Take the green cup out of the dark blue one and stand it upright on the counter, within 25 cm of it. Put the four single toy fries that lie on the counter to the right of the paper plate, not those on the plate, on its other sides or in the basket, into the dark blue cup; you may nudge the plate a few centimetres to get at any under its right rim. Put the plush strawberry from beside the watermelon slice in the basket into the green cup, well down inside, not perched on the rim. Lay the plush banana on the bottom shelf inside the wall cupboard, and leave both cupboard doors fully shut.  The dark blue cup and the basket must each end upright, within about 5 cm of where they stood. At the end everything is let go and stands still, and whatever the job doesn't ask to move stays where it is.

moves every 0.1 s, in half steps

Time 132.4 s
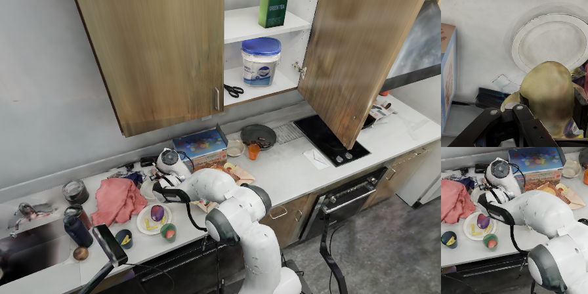C545 R427766466470586542420501440042e518674354

R641400449517508508490
R643400451518508510490
R643400451518510510490
R642398453518510510490
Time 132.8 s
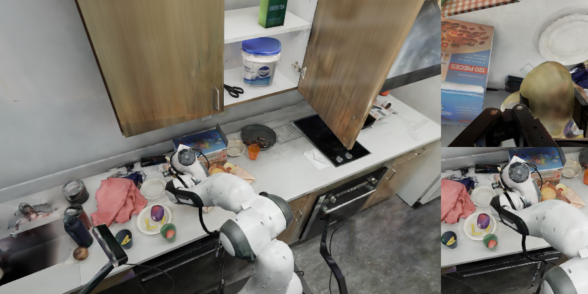C545 R446751462470582549416502445042e529666339

R640398455520510511490
R639396459520510511490
R638396463520510511490
R637396467520510511490
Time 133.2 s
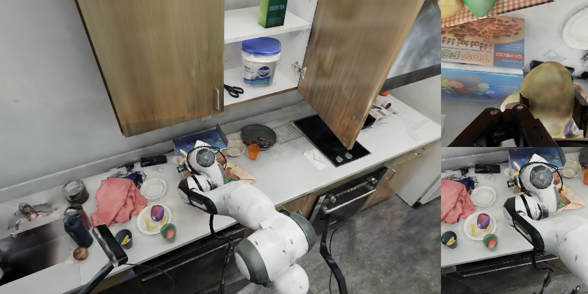C545 R465735458471576557413503451042e539662322

R636398470520510511490
R636400472520510509490
R635400476519510508490
R634402480518510510490
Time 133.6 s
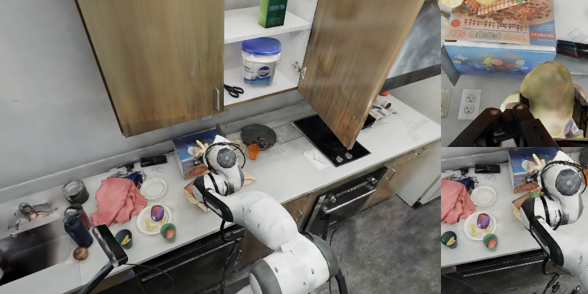C545 R482721457472570565410504457042e546662310

R634402482516510510490
R633404486516510510490
R632404490516510510490
R629406493516508510490
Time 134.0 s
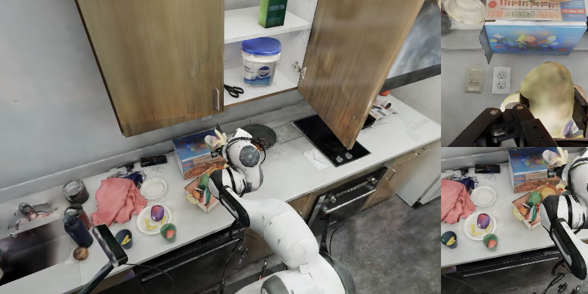C545 R505704457474562574407504464042e554665298

R628408497517508508490
R627406503515508508490
R627402511515510508490
R625400517514510510490
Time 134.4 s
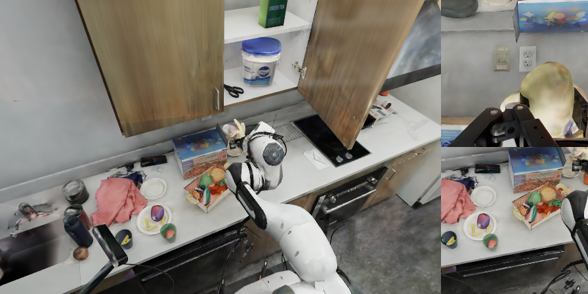C545 R524689457477555580405503470042e558668292

R626400523516510510490
R625400527514508510490
R625402529515508508490
R622400531515508508490
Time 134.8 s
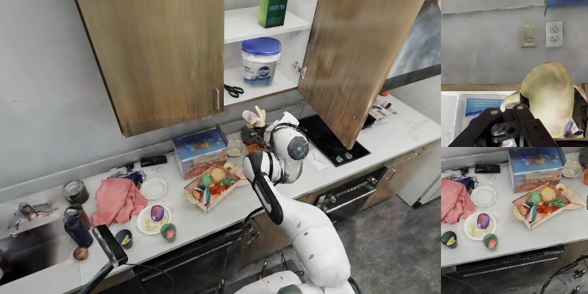C545 R544674460481548586403501477042e561669291

R619400534517508508490
R579430529511504507490
R541462526505500503490
R509486523
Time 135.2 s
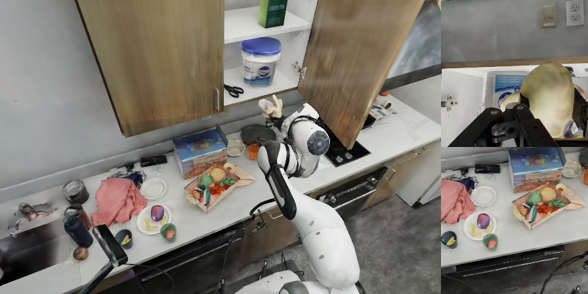C545 R557664461484543589402500482042e562669292

R497496522
R497498520
R500498516
R503496513
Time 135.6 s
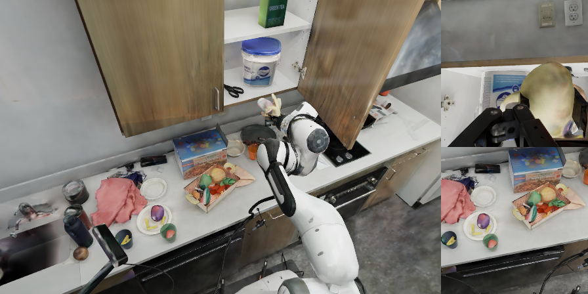C545 R556664463482543588402500481042e562669293

R504498509
R503498505
hold
hold
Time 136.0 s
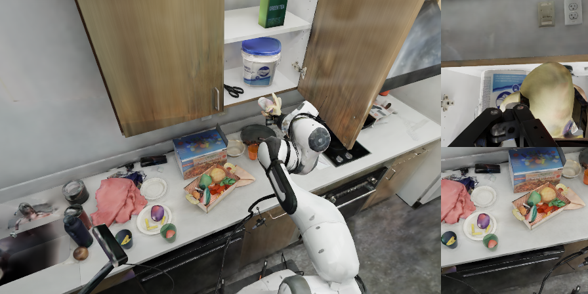C545 R556664464482543588402500480041e563668295

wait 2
R486500525502492500490
R472502551502482500490
R460502575502474500490
R457502588500472500490
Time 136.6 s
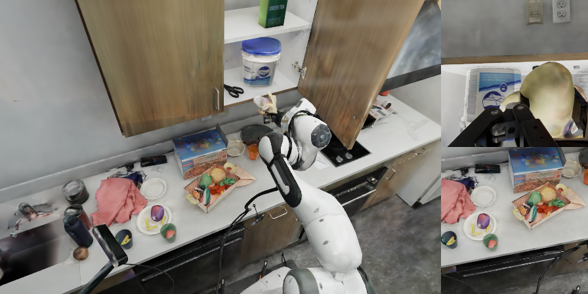C545 R552665470473542587404499471041e567668301

R456500592500472500490
R456498592499472498490
R456498590499470498490
R457496588499470498490
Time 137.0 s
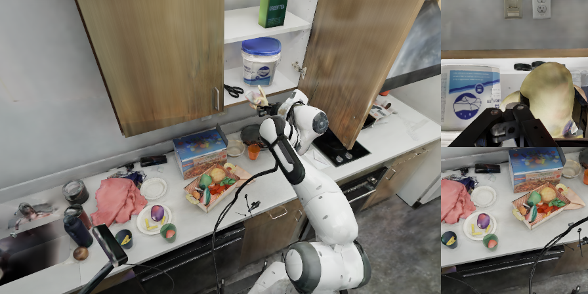C545 R545666483459541582410498456041e569667316

R457494586499472498490
R457494586499472496490
R455494586499472496490
R456494580499474496490
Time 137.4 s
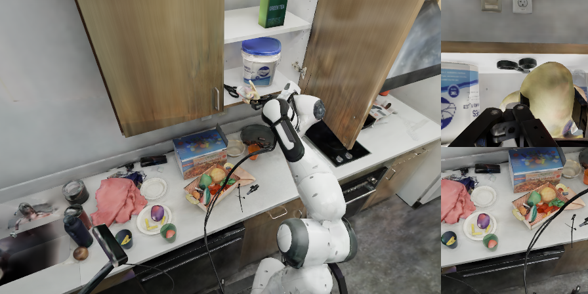C545 R538667495448541575417497444041e567667330

R468490556499482496490
R463490551501480496490
R459496552499476498490
R451510558496476499490
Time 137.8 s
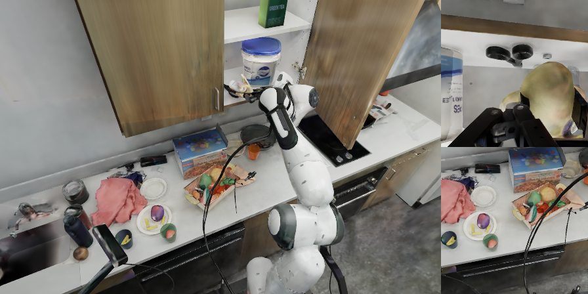C545 R530664505441541570424502435041e563669345

R446524565496476501490
R439534566492478506490
R438536563490480508490
R439534560490482508490
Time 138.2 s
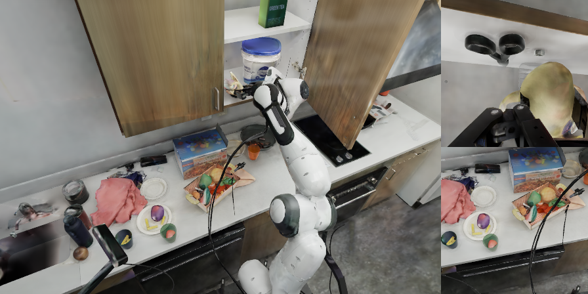C545 R520665512435541564431504428041e565675356

R444532553490486506490
R457528543490490506490
R469532536490494506490
R481536530489496504490
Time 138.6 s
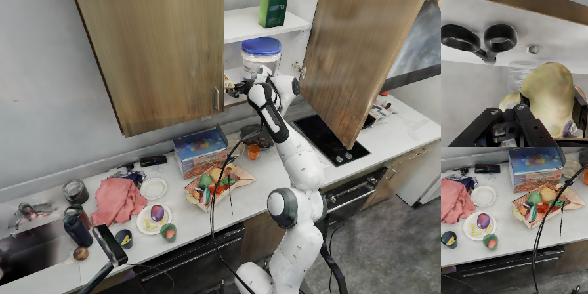C545 R510667519430540559437504423041e564682367

R488538526489498504490
R491538522489498502490
R498534516489500502490
R501536513489500502490
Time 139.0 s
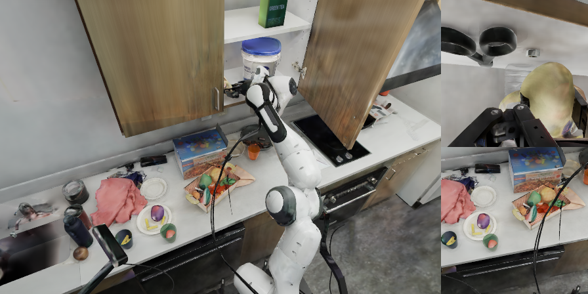C545 R507669521429539558438503421041e563684370

R504538511489502502490
R504540511490502500490
R502544511490502500490
R502544511490502500490
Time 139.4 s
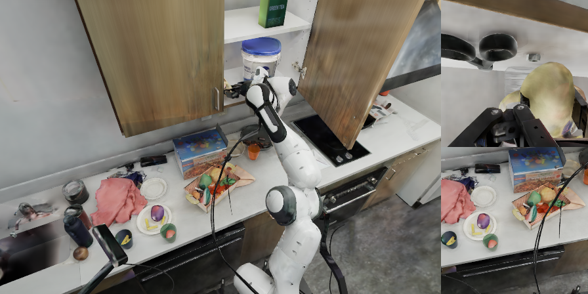C545 R507671521428539557439502421041e564685371

R502540509490502500490
R504538509492504500490
R504534507492504500490
R504532507492504500490
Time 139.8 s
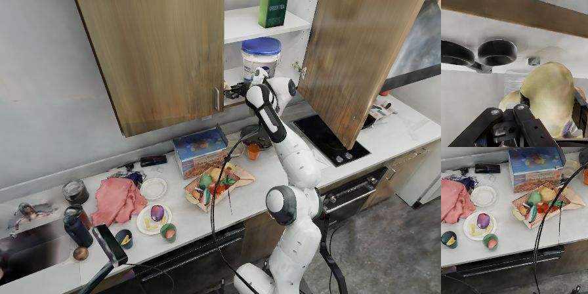C545 R507672521428540557439502421041e564685372

R506530508492504500490
R506530508492504500490
R505526505494504501490
R503518505
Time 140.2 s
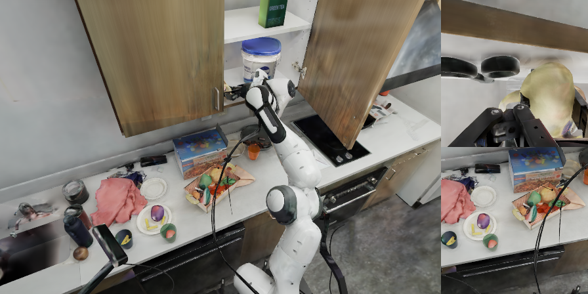C545 R507675522428541556438500421041e564686372

R501506502
hold
hold
hold
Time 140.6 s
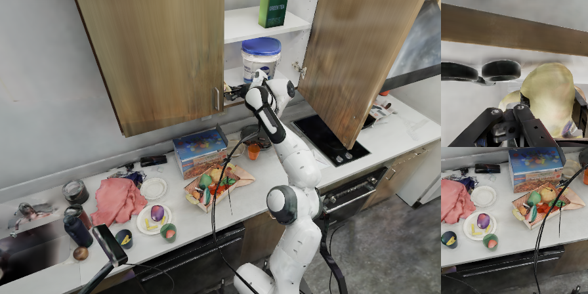C545 R507675523429541557437499422041e564686372

hold
hold
hold
hold
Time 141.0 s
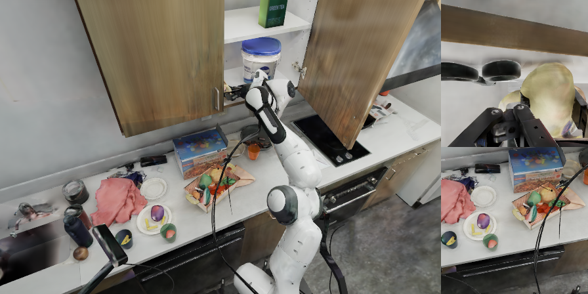C545 R507675522429541557437499422041e565686372

R500502498500500498523
R500500498500500498523
R500500498500500498523
R500500500500500500517
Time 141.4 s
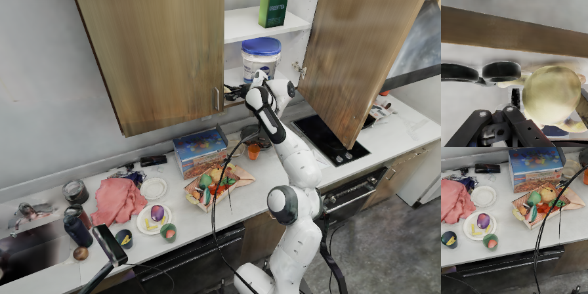C545 R507676522429541557437499422060e565686372

R500500500500500500507
hold
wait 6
R523492483
R547484466
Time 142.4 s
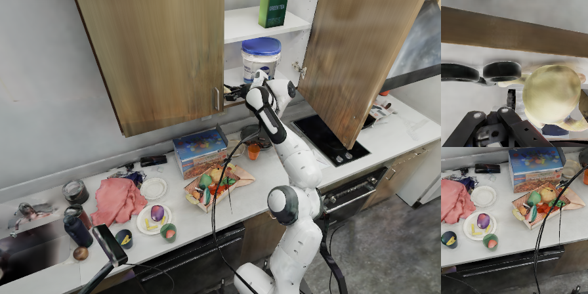C545 R509675522429541557437499422063e566686371

R567478450
R576476440500504498500
R573478433500504498500
R568482430500506498500
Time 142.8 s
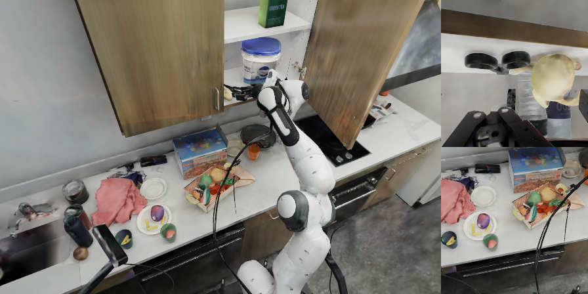C545 R521670515430540560434498424063e572681362

R566486431500508498500
R567488434502510499500
R567492436502512499460
R568494436502512499460
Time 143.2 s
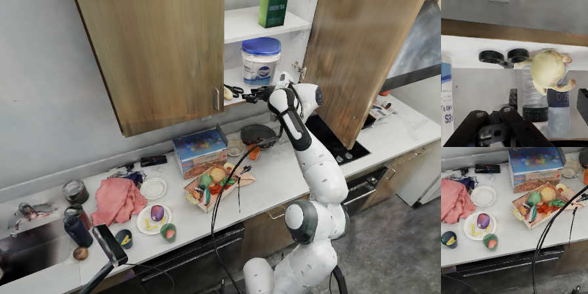C545 R532666505433539563431498428055e575676349

R567496436503512497460
R567494436503514497460
R567494436503514497460
R567494436502514499469
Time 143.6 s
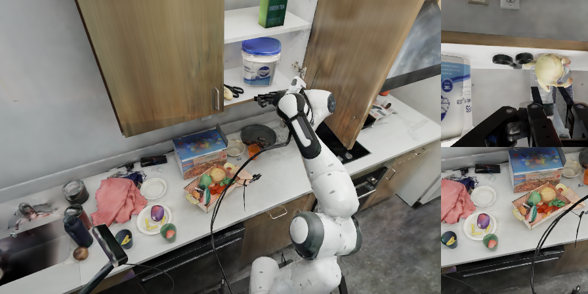C545 R543665495438539568426498433016e576672336

R567494434504514499479
R565494433504512501489
R564490431505512503500
R562486428505510505500
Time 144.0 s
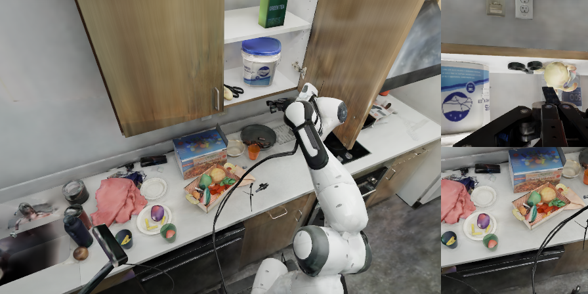C545 R554666486445541573420500440000e577670324

R563482424505510505500
R564480421505510505500
R564478419505512505500
R562478418505512505500
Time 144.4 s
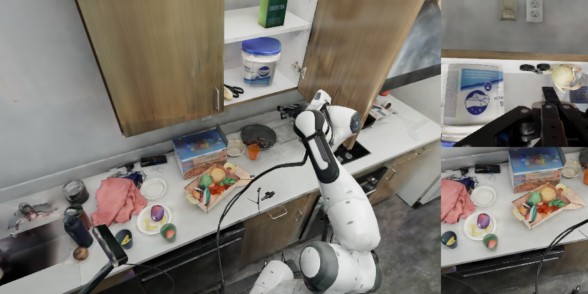C545 R564665476450540577416500445000e579671313

R562480418505512505500
R562480418505512503500
R562480418505514503500
R562480418505514503500
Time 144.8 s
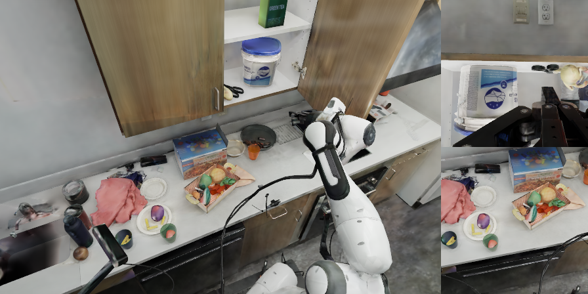C545 R575665466455539581413501451000e580673302

R562480418505514505500
R562480418505514505500
R563480416503514503500
R563480416503512503500
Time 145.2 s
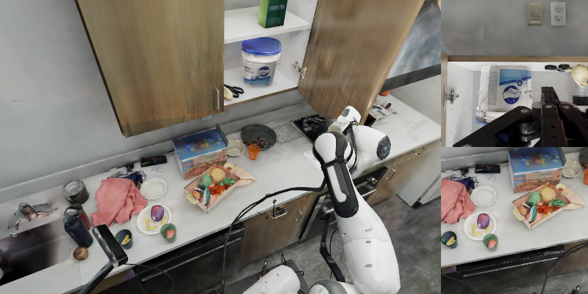C545 R584664457461538584409500458000e579676293

R563480416503512503500
R563482416503512503500
R540486435501508502500
R535488438501506504500
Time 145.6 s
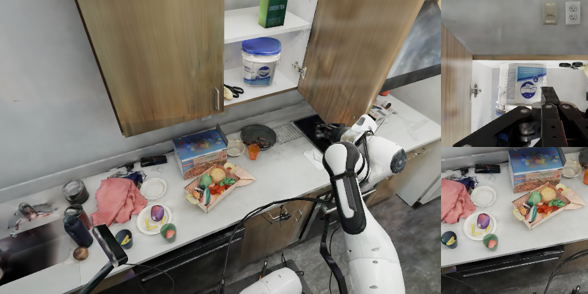C545 R594663447468536587406501465000e578679284

R530488443499504504500
R531488446500504502500
R523488454
R518488457500502502500
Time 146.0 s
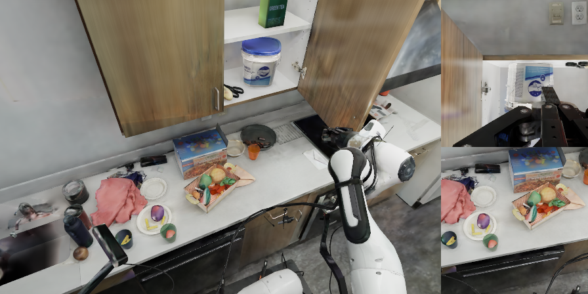C545 R600662441471536589405501469000e576681279

R515490460
R515490462500502502500
R515490464
R512488466
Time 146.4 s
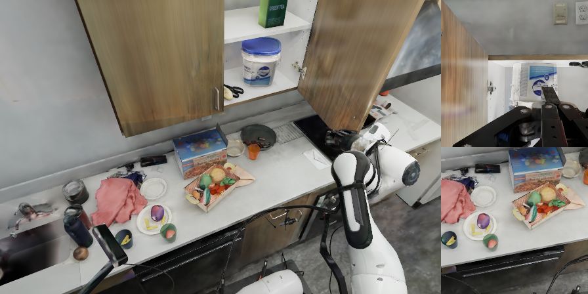C545 R602662438473535590404501471000e576682277

R512488466499500504500
R512488466497502503500
R512490466
R507490471
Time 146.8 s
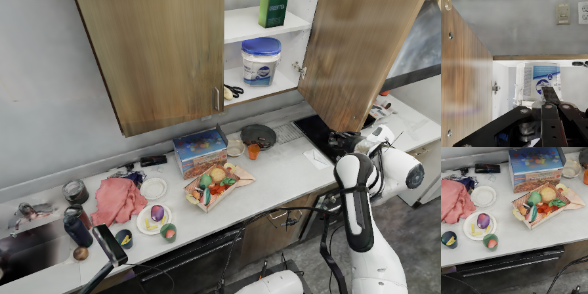C545 R604662436474535590404500472000e575682276

R502490476
R499490479
R498490481
R500490484
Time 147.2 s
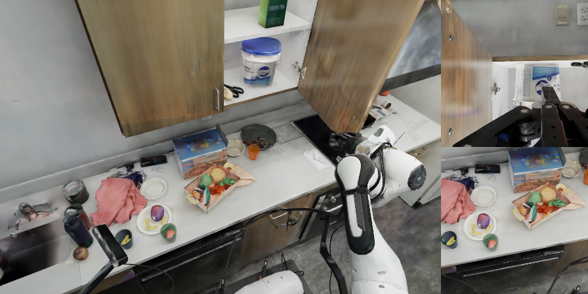C545 R604662434474536590404499472000e575683275

R503492488
R503492495
R502496500
R501498504
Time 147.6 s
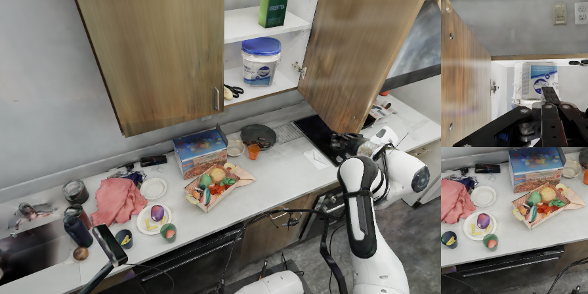C545 R604661432473536589404499472000e575683274

R501498506
R501500506
R501500506
R501500506
R501500506
R501498504
R501498504
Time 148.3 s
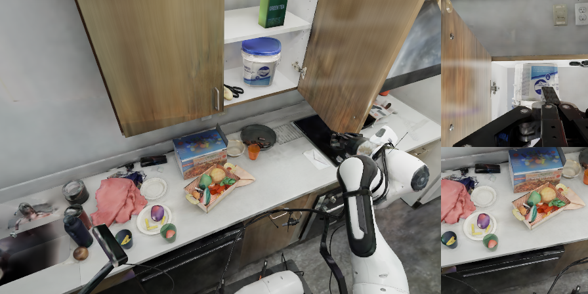C545 R604661433473536589404499472000e575683274

hold
hold
hold
hold
R524488487
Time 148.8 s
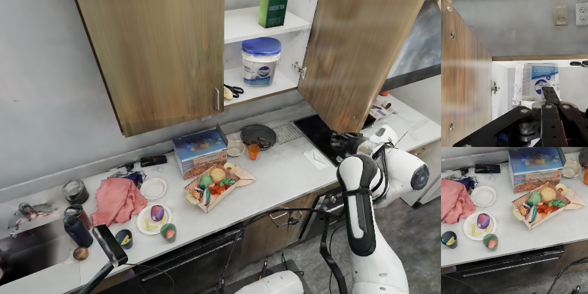C545 R605660433474536589404499472000e575683275

R549476475504500501500
R570466465
R579462459
R581462460
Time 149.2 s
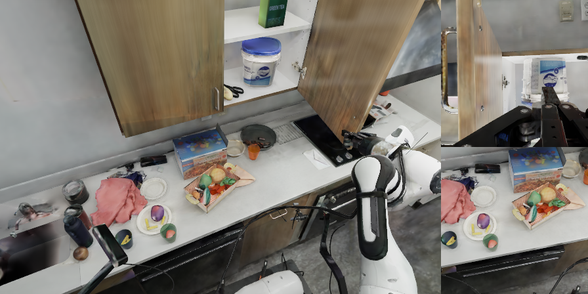C545 R614656428475535590404497474000e576683275

R581462463505496497500
R582462474505494495500
R586464483503494495500
R588466500503496495500
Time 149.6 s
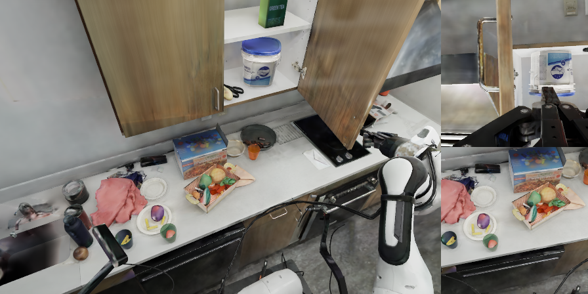C545 R627650423473533590404497473000e581684278

R591468513501496494500
R593470526502498492500
R593470534500498492500
R583472548500498492500
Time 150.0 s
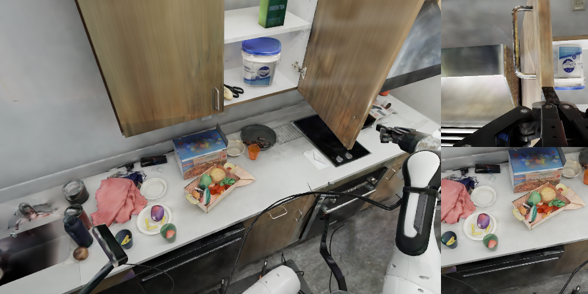C545 R640646426473532591404496472000e587683287

R575472559500498492500
R544478574500498492500
R515484584500498492500
R481490580498500491500
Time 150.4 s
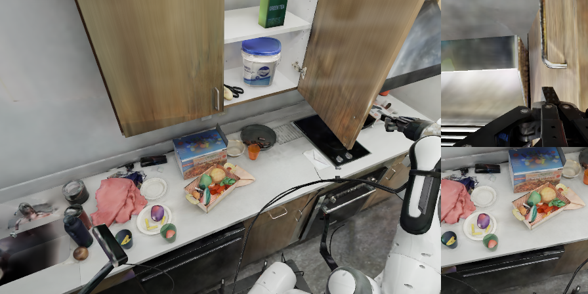C545 R644643436471532590405497471000e592682299

R461496571498502491500
R445498542499504494500
R436502520501506496500
R424508501500506498500
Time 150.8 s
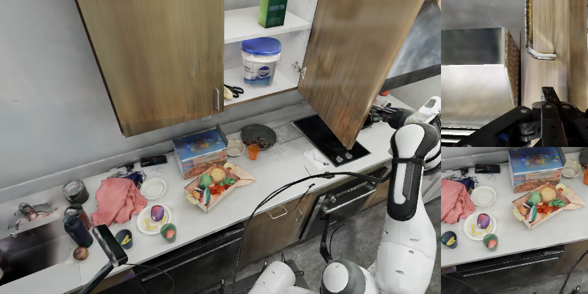C545 R634641444471534590405500469000e589679302

R419514487
R411518483
R411518485
R409518487
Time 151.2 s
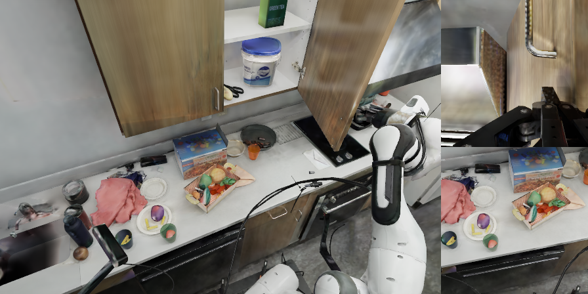C545 R621641442473536589404501471000e583677295

R408518489505502503500
R406516488505502503500
R406514488505502503500
R406514490505502503500
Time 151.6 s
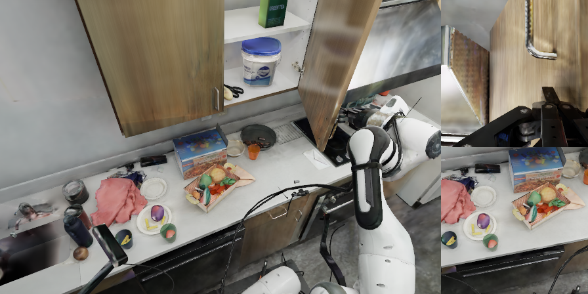C545 R606641443473536589404500471000e578676290

R405512492505502503500
R406514496505502503500
R408512499505504503500
R411512502506504501500
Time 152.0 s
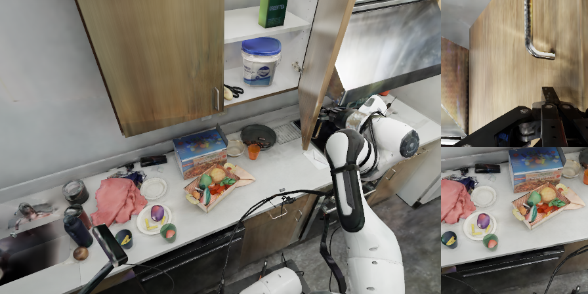C545 R591641444472535589405500470000e575676287

R413512504504504501500
R414512508
R417512513
R420512518504506501500
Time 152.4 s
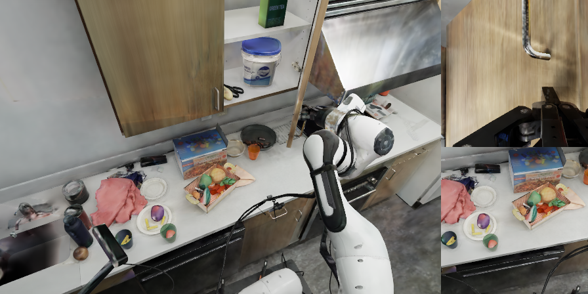C545 R575641446471535589405499469000e572675286

R422512525504506501500
R425512532504506499500
R428512536502506499500
R431512541502508499500
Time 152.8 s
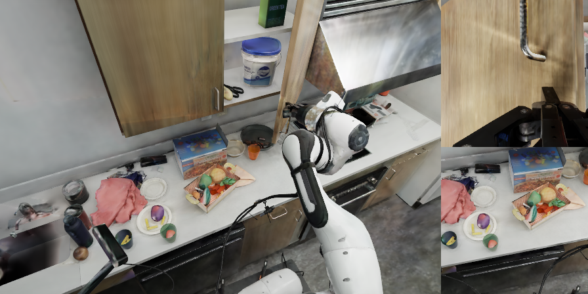C545 R561642451470535589405499468000e569673288

R432510544502508500500
R435510548502508500500
R437508551504508501500
R440506556504508499500
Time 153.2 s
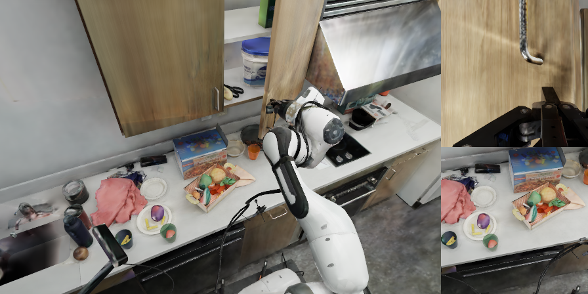C545 R548643457471535589405499469000e565669293

R441504560504506499500
R442500564504506501500
R445496567504506501500
R444492571504506501500
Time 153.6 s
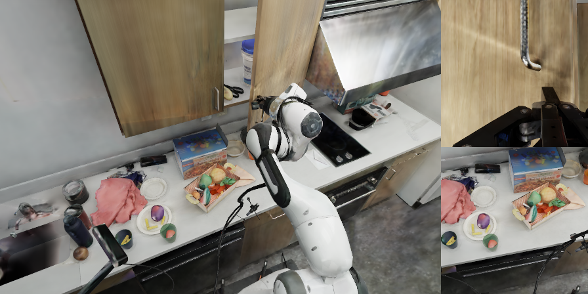C545 R538644464471535589405500469000e561667299

R445492575504506501500
R446490580504504501500
R447490584505504503500
R449488587505504503500
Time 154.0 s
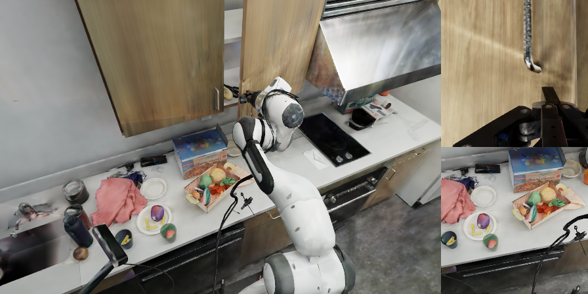C545 R528644474472536589405501470000e555664308

R448488589505504503500
R468486566505504503500
R473484563505502503500
R478484559505502503500
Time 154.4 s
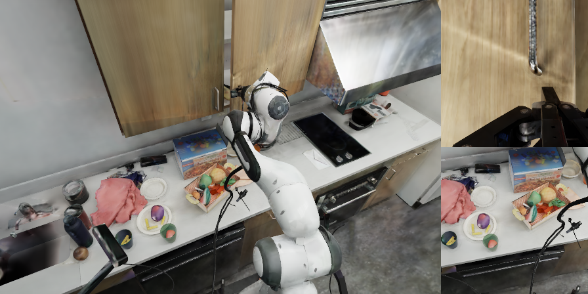C545 R521645484473537589404501471000e550662318

R479482555505502503500
R488484542505502503500
R491486539505502505500
R494488536505502505500
